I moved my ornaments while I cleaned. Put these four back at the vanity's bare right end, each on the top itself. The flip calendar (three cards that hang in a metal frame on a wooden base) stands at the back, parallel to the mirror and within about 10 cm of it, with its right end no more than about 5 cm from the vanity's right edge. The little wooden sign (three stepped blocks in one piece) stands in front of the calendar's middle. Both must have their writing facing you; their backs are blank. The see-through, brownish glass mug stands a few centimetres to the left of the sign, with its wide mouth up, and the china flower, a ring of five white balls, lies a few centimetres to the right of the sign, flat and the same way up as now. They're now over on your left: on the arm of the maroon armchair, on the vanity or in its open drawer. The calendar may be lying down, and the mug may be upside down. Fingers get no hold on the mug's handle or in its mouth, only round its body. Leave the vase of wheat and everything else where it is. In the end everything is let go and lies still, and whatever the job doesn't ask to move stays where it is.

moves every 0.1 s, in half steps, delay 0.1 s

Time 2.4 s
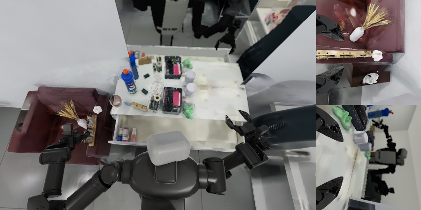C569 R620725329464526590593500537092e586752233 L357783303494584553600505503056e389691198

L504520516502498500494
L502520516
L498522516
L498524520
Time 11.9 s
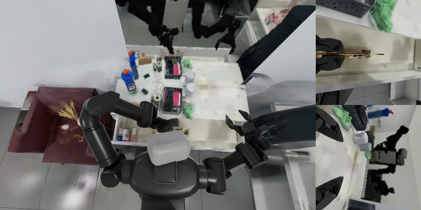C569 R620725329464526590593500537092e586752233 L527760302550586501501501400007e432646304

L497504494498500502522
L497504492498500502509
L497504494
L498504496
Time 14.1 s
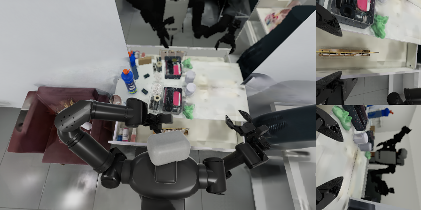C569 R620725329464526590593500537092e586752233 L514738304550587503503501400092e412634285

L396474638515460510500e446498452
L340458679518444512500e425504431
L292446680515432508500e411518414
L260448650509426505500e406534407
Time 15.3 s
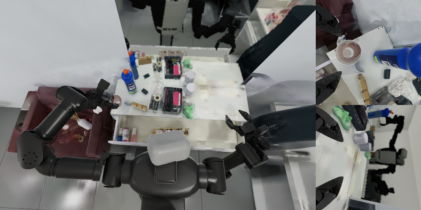C569 R620725329464526590593500537092e586752233 L423732345522591535584500446092e381656255

hold
hold
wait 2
R486484504493490493500
R475468507486482486500
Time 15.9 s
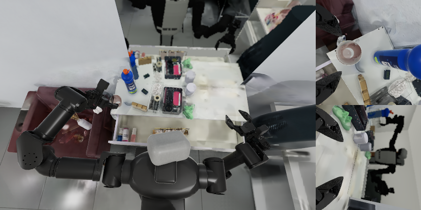C569 R619724330462528588592500539092e590750233 L423732345522591536584500446092e381657254

R453452512486478482500
R434446518486480486500e604446497
R424444521488482487500e600440508
R424450517488484485500
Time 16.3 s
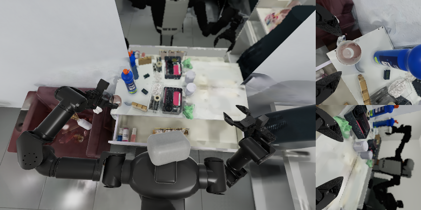C569 R605713333454542578585496552092e608741235 L423732345522591536584500446092e381657254

R453468512495490491500
R484488504502496496500
R498500502
hold
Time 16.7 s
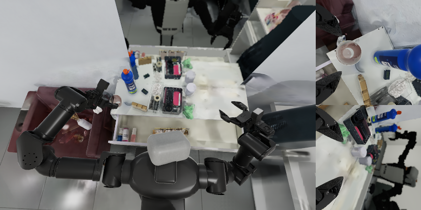C569 R601710334453544577584494555092e614737238 L423732345522591536584500446092e381657254

hold
hold
Re504496500
R500498500499498494500e512490497
R502494500499496488500e524480495
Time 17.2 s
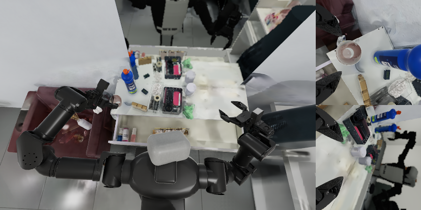C569 R601709334453545576583492555092e616735237 L423732345522591536584500446092e381657254

R498492502498492484500e532470494
R496492502498490480500e539460491
R495490505497488476500e547450488
R488488503497486472500e551438488
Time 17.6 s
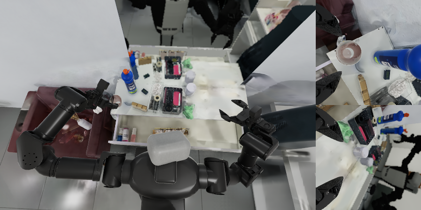C569 R600707335455552573577483561092e623728236 L423732345522591536584500446092e381657254

R484486504496484470500e553428490
R476486505496482468500e553416491
R470490506496480468500e552406494
R460492503494476466500e546396498
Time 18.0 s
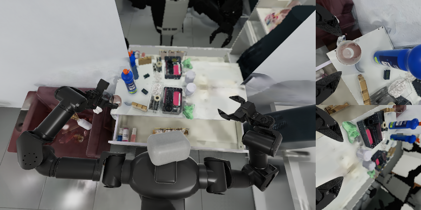C569 R594704336459564564560467572092e634708235 L423732345522591536584500446092e381657254

R452496500492474469500e541386505
R441502499492474469500e531380510
R435510494490474471500e522374517
R426516489487472473500e511370525
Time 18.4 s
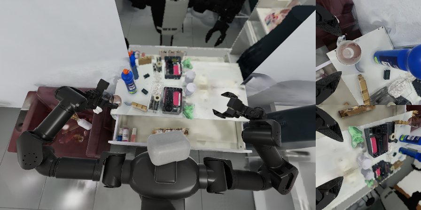C569 R580705335462576552537461584092e640684238 L423732345522591536584500446092e381657254

R421522483485474476500e498368534
R417530478485474478500e485372540
R412538472484474482500e473376544
R417542466482480484500e460380549
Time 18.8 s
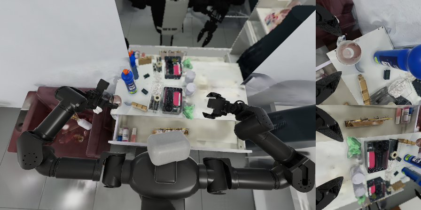C569 R565710331465585538517466592092e637661245 L423732345522591536584500446092e381657254

R417546462482482484500e448388555
R416552456480484486500e439396560
R422556451478486489500e431408559
R429556450480490488500e424420558
